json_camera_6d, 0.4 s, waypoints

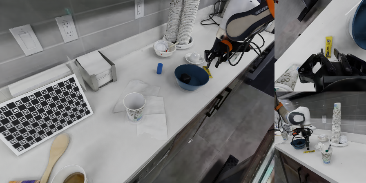R 431 -149 825, 1 69 73, -100 -2 3, 44. Camera 556, 1 -68 -73
{"arm": {"position": [0.431, -0.149, 0.825], "rotation": [-0.031, 0.725, -0.688, -0.999, -0.015, 0.029], "gripper": 0.044}}

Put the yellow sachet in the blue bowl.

{"arm": {"position": [0.424, -0.132, 0.853], "rotation": [-0.038, 0.736, -0.676, -0.999, -0.031, 0.022], "gripper": 0.044}}
